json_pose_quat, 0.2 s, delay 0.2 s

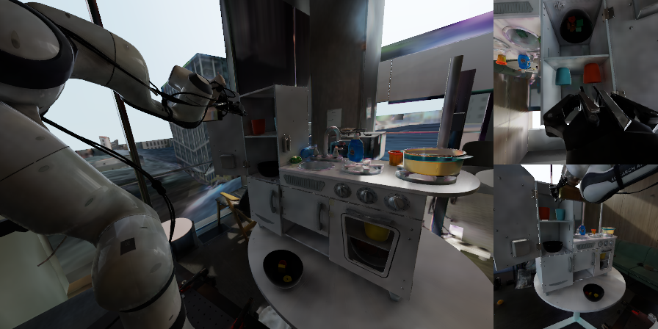R 591 157 725, 89 -18 -42, 21 98 4, 26. Camera -75 -370 681, 75 61 -24, 60 -79 -11
{"arm": {"position": [0.591, 0.157, 0.725], "rotation": [0.535, 0.102, 0.837, -0.041], "gripper": 0.026}}

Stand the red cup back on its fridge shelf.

{"arm": {"position": [0.590, 0.157, 0.725], "rotation": [0.537, 0.101, 0.837, -0.039]}}
